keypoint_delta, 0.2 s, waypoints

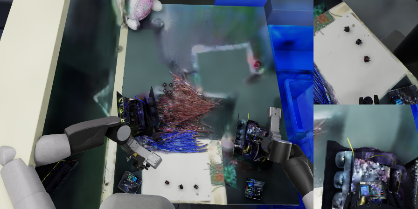R 458 1093 327, 9 90 43, 98 1 -22, 44. L -20 1116 211, 40 87 -29, -60 1 -80, 22. Camera 1195, 2 92 40, 100 -2 0

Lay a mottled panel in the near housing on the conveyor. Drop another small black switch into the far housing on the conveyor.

R500511499543501490456501509 L470488497512502523484502488
